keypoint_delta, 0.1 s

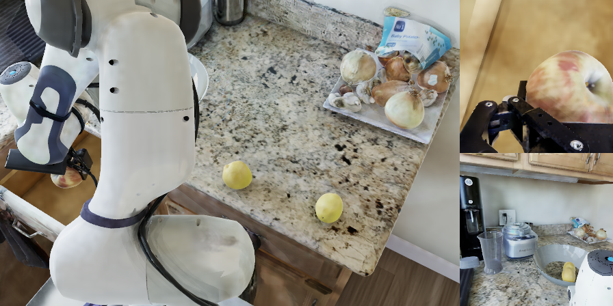R -408 923 661, 3 100 0, -99 3 16, 80. Camera 846, 0 78 62, 100 0 0

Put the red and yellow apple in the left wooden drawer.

R497533500454503504533497491
